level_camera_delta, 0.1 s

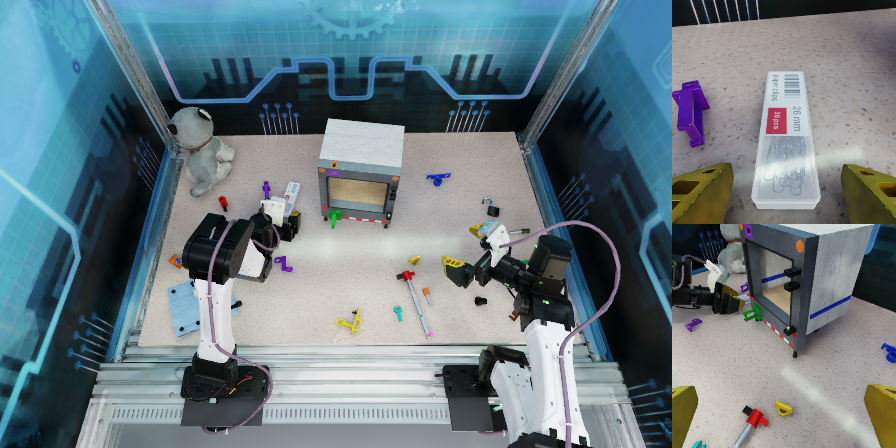R 260 760 396, -66 31 68, 72 -1 70, 93. L -165 966 618, 22 35 91, 97 0 -24, 61. Camera 984, -1 86 51, 100 1 0

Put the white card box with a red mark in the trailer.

R500500500 L500504499499500500501
